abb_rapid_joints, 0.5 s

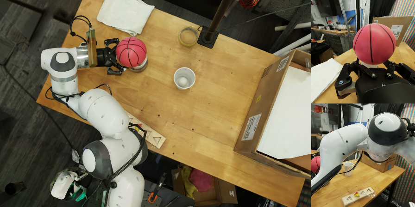R joints 5 61 52 -85 -108 64 -50, 659 219 110, 48 -85 -22, -87 -49 2, 82. Camera 368 -11 1361, 12 5 -99, 39 -92 0
MoveAbsJ [4.7,60.6,52.5,-84.7,-107.8,63.9,-49.8], vmax, fine, tool0;
g_MoveTo 82.2;

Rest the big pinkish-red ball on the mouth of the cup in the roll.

MoveAbsJ [6.3,61.4,54.3,-85.0,-105.6,63.8,-47.2], vmax, fine, tool0;
g_MoveTo 82.4;
